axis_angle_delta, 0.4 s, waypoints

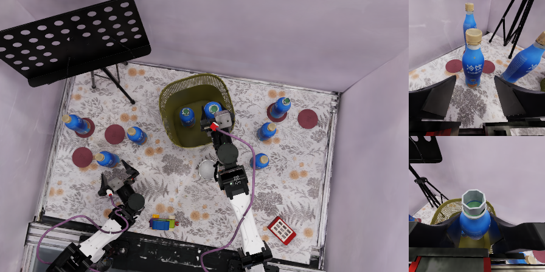R 552 -43 411, 91 40 -5, 40 -92 0, 52. L 313 292 142, 71 70 -7, 70 -71 6, 87. Camera 300 -60 1547, 14 2 -99, 16 -99 0

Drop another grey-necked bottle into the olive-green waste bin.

right position: 2.2 1.5 -4.7; rotation: -0.32 0.56 0.76 2.5; gripper: 1.2
left position: -0.3 0.4 -0.7; rotation: 0.54 0.83 0.13 3.7; gripper: 8.7
